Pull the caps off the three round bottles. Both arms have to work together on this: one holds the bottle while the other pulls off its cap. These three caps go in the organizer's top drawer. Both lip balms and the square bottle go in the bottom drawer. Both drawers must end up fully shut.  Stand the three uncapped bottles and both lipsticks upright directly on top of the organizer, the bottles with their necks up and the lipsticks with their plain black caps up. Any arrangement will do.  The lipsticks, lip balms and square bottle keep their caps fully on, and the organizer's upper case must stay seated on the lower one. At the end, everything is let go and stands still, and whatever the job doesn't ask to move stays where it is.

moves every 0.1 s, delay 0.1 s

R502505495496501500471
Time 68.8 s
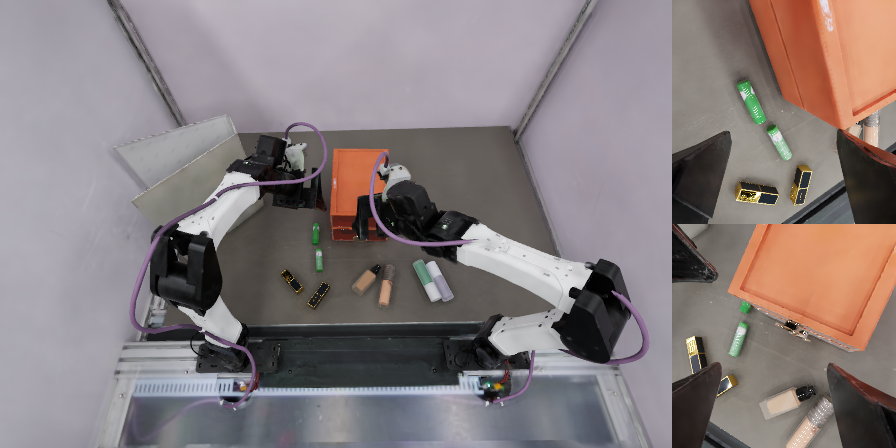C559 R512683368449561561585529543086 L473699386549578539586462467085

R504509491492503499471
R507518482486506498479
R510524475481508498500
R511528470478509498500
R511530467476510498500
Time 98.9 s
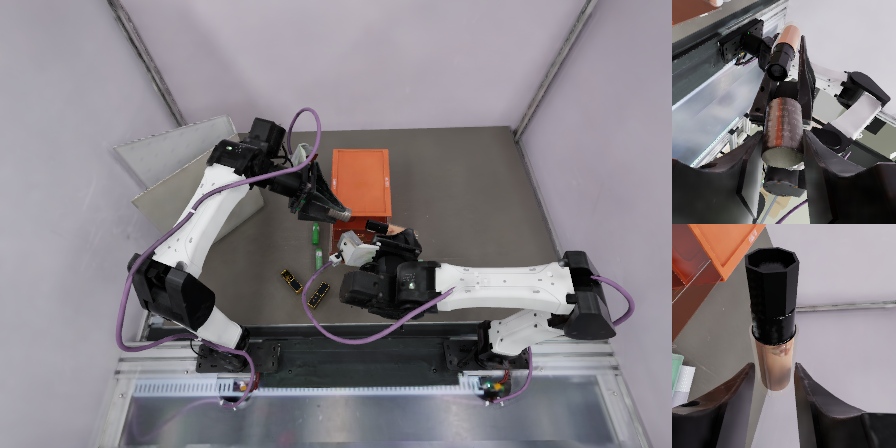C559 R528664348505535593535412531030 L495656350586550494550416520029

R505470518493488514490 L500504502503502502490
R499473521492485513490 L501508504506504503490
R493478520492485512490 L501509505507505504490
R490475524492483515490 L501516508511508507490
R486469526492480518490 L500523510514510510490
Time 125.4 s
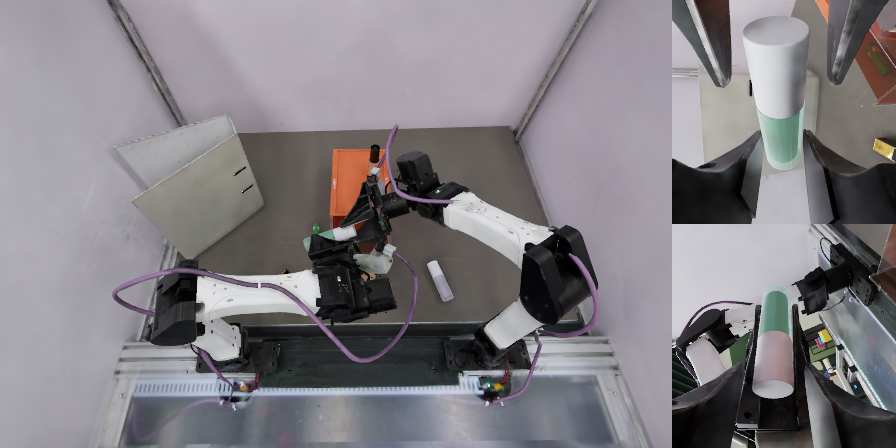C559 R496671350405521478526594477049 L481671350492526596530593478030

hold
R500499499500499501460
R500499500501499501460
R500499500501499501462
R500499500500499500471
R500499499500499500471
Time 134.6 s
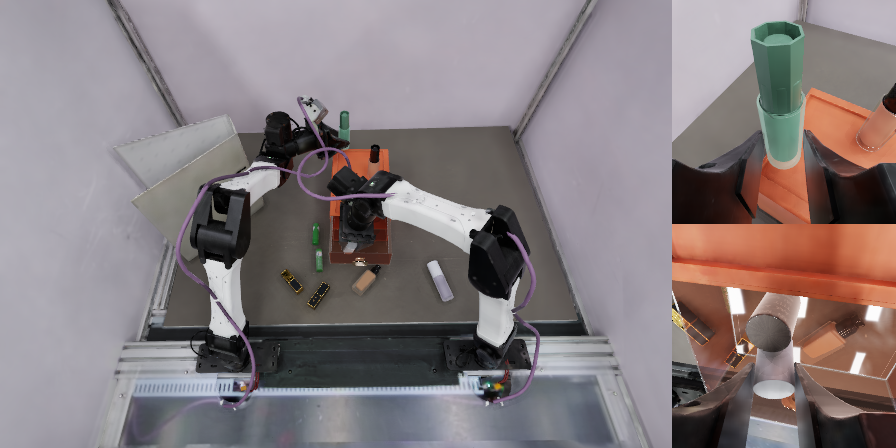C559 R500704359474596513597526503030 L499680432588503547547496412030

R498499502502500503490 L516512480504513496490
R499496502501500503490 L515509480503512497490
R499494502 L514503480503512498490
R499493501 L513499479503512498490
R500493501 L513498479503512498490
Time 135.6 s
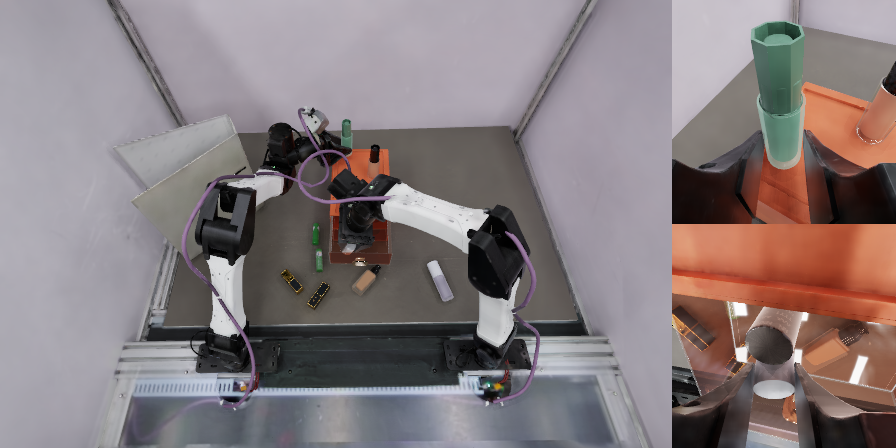C559 R499705360473595514596527503030 L501685431590499543543498410030

R500494499 L509512485500508499490
R500496499 L509511485501508499490
R500498499 L509509486501508499490
L509507486501508500490
L509505486501508500490
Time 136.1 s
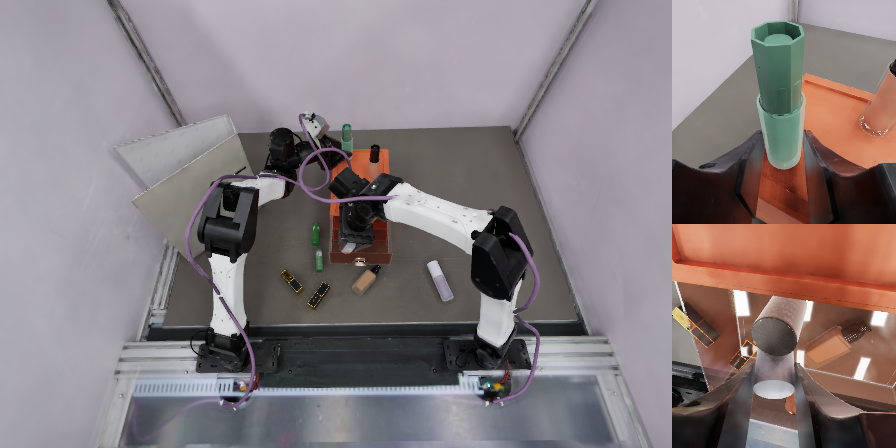C559 R499703360471595514596529504030 L501688431590499543543498410030

L508502486501508500490
L508502485500508500490
L508502485500508500490
L508502487500508500490
L506502489500506500490
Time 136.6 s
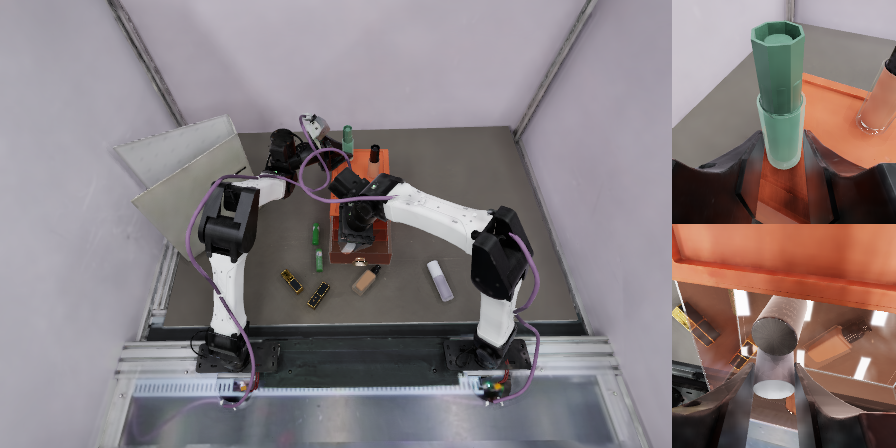C559 R499703359471595514596529504030 L502688429592498540540499408030

L504502493500504500490
L501502497
L499502499
L499502501
L499502501
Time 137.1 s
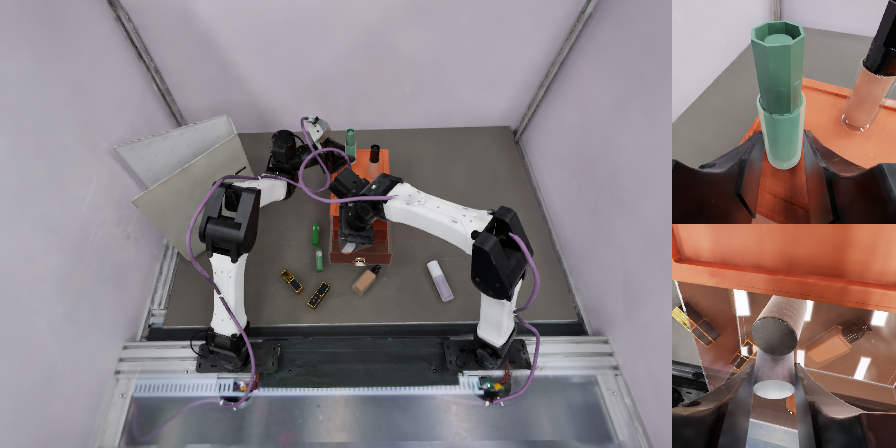C559 R499703359471595514596529504030 L504688427593498536536499407030

L499502501
L499502501
L499502501
L499502501
L499502501
L499501501
L499502501
L499502501
L499502501
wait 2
R501501500500499500514 L500494501501500499521
R501501500500500500512 L500487501504500499521
R500500500500500500511 L501488501504500499520
L501488501504500499500
R499483501 L496488499502500499500
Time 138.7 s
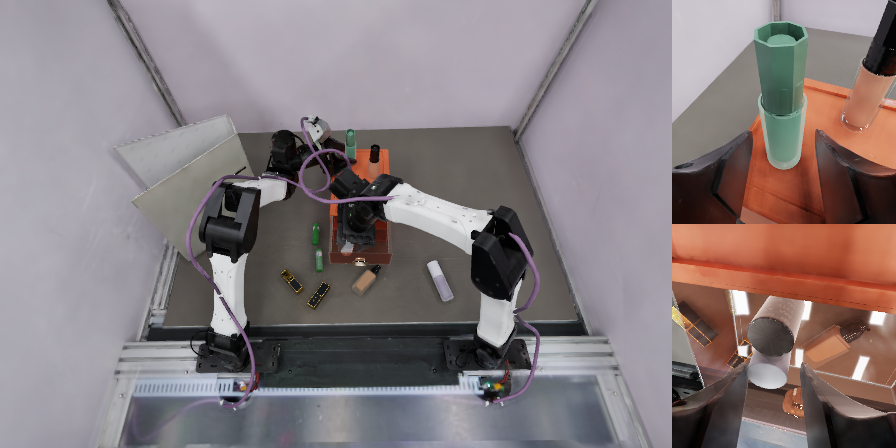C559 R499704359471595513596528504041 L504688427593498536536499407049

R499468501 L491488497500500500500
R498460502 L489488495499500500500
R502452503500498500500 L481481493
R510454500497496498500 L472471491
R517456498495494496500 L466462489504500500500
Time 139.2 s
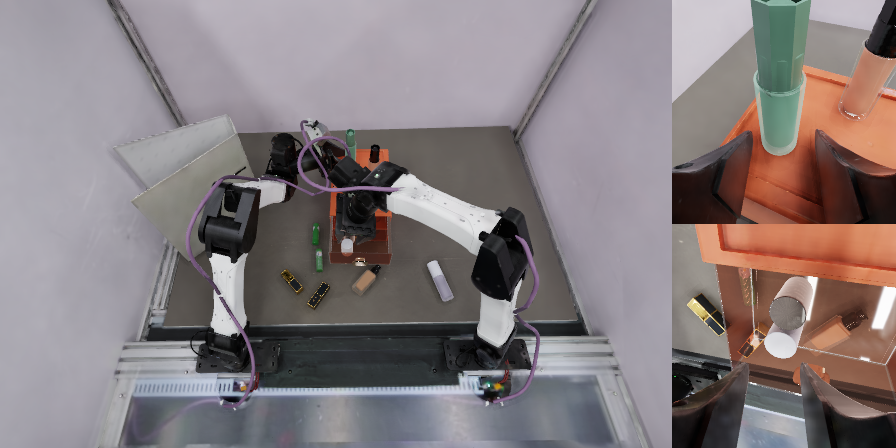C559 R499693360470594514595529505041 L502692425593501537537495407049

R529469495493492494500 L470463490507497504500
R540483491491491493500 L478467491509496508500
R548492488490490492500 L485473491510494512500
R535492490493492495500 L489480495509495511500
R535493488495491497500 L487485494508494513500
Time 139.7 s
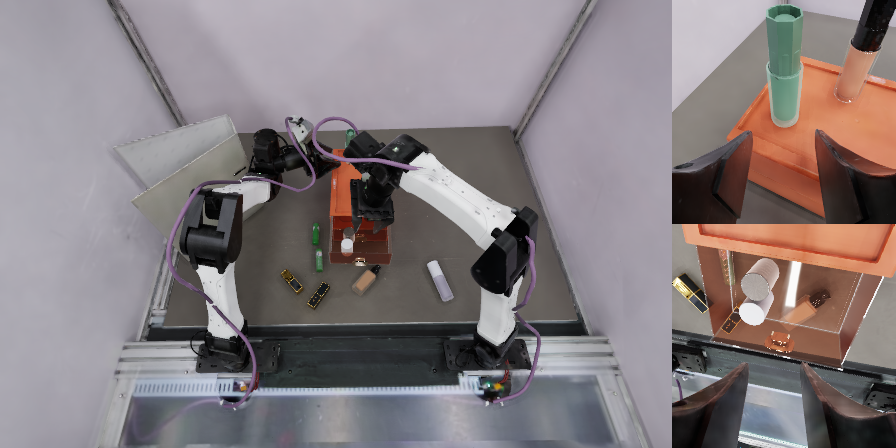C559 R512684362477597505597522509041 L492685422591506542542501409049

R536495486496491499500 L486489492508494514500
R543497485495490499500 L483490489508493517500
R534496490497493500500 L487486491508495513500
R533500491497493499500 L487485488509496514500
R532506488497491499500 L487488484508497516500
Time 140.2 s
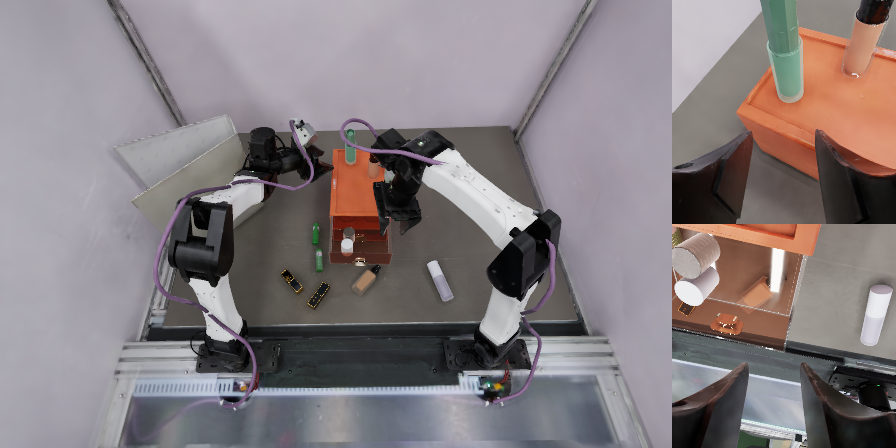C559 R525684360480598499597520514041 L487686420586518548547510412049

R538511486496491498500 L486491479507498518500
R529506490498493500500 L489488483507499515500
R528507493499493501500 L488487482508500515500
R526511492499492501500 L487491479507500517500
R532518490498492500500 L485494474506501519500
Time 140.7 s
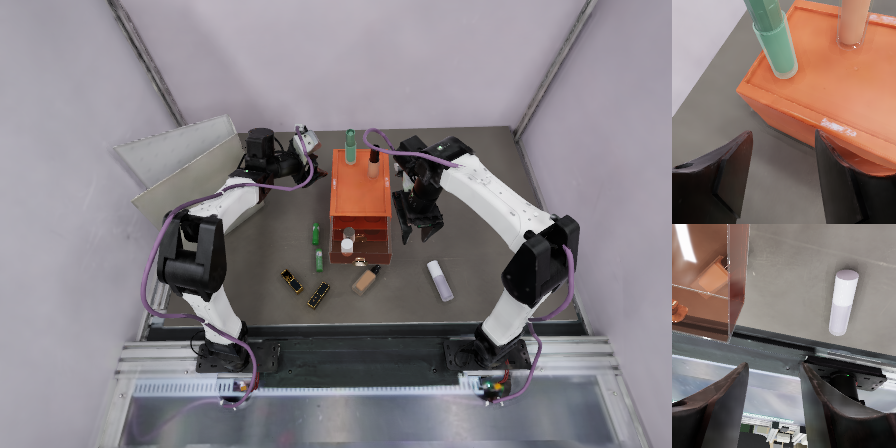C559 R539689356485599492597516520041 L482686414581530550546521414049

R524512494499494500500 L489491479506501515500
R522514494500493500500 L488490477506502515500
R521517493500493500500 L487493476505503516500
R528524488499493498500 L486496471504504518500
R522517493500495499500 L489493476504504515500
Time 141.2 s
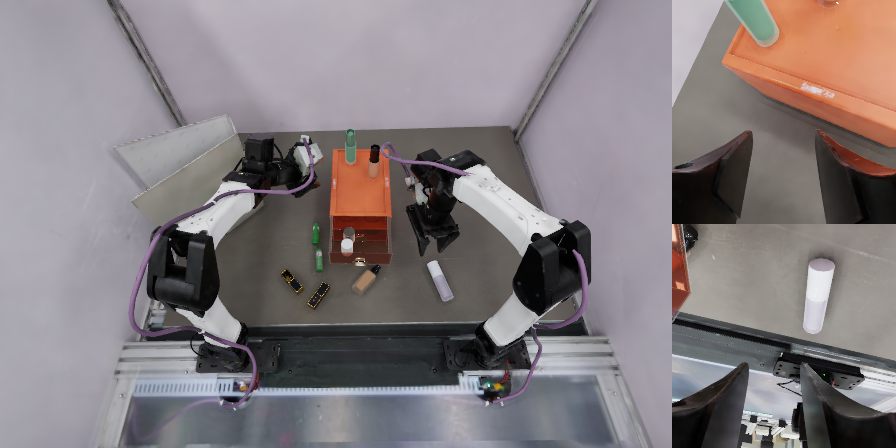C559 R551698351489598484596514525041 L477687405574546550539531413049

R519519493501494498500 L489494475504505515500
R518523493501494498500 L488496473504505516500
R523531488500494496500 L486498469503506518500
R519523492500496496500 L489495474503506514500
R515524493501496496500 L489495475503507514500
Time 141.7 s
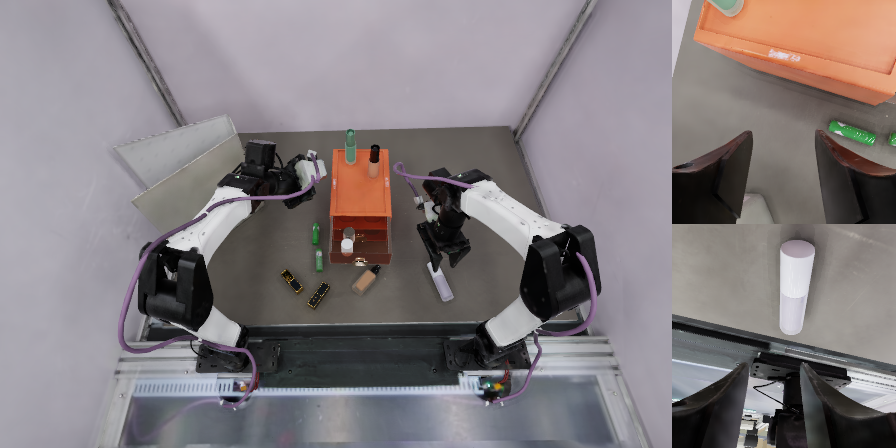C559 R559709345494598479595512529041 L474688395567558546528537412049

R512526493501495495500 L488498474503507515500
R514534486499495494500 L487500469502509517500
R512526489500496494500 L490497474502507513500
R506515498502497496500 L488498470502510516500
R502505505503498498500 L485503464501512519500
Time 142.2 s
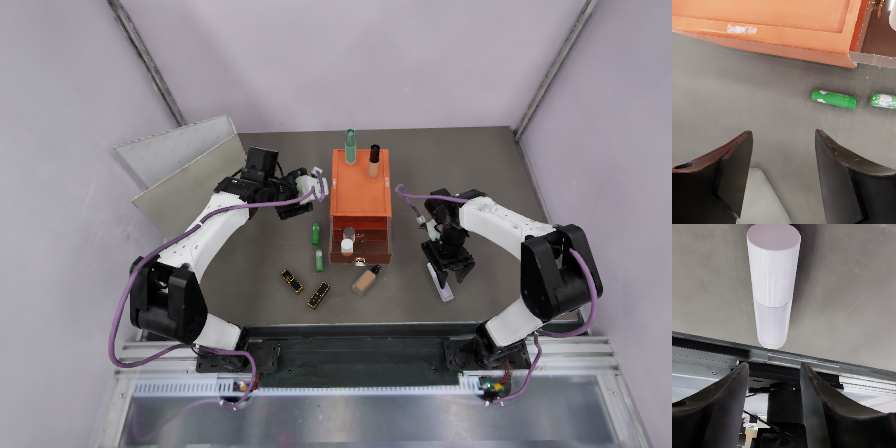C559 R564719340500597476594508533041 L470690387560569541516540410049

R500501506503499499500 L488503469501511516500
R501500503 L487506465500512517500
L485507464500514519500
L484512458499517522500
L483514456498519523500
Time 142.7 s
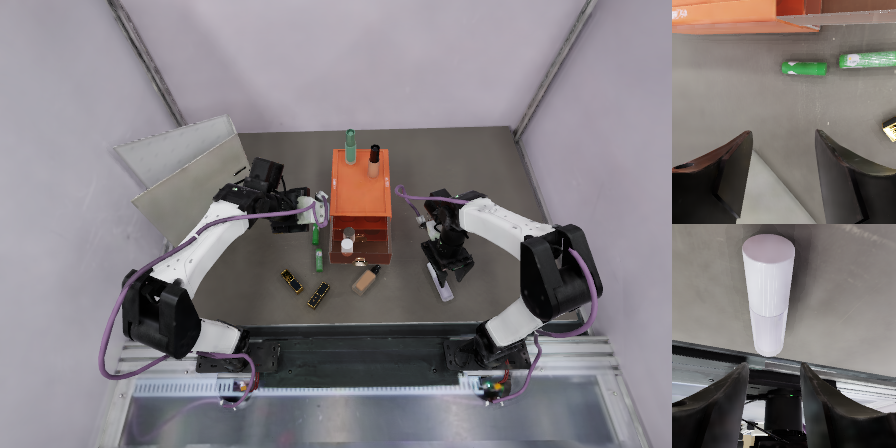C559 R564719341500598479594507533041 L467695374549582531494539408049

L483517458498520523500
L483519460497521523500
L484522462497522522500
L484522465497522521500
L485523468497523520500
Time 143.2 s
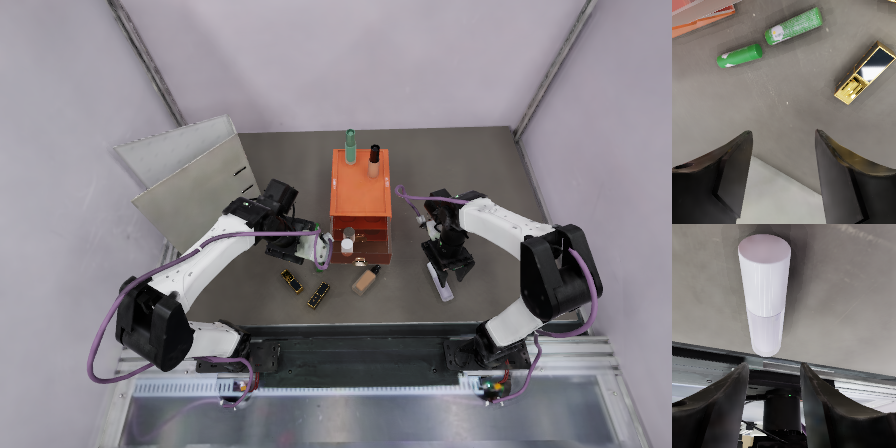C559 R564719341501598479594506533041 L463705359532594515462527411049

L487523472497523519500
L490514481498517514500
L492514485498516513500
L493514488497515512500
L494518487496515512500
